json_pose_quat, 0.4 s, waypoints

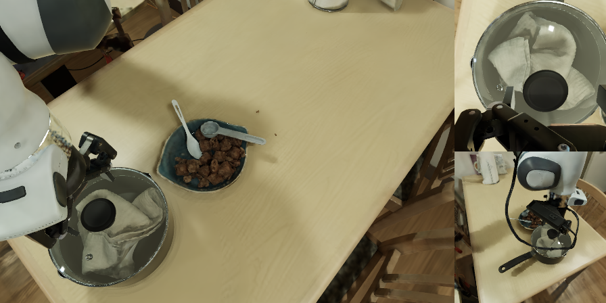R 597 -193 163, -2 -2 -100, -25 97 -1, 88. Camera 841 -171 599, -28 36 -89, 78 62 1
{"arm": {"position": [0.597, -0.193, 0.163], "rotation": [0.011, 0.128, -0.992, 0.009], "gripper": 0.088}}

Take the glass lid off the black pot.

{"arm": {"position": [0.609, -0.197, 0.164], "rotation": [0.002, 0.129, -0.992, 0.001]}}
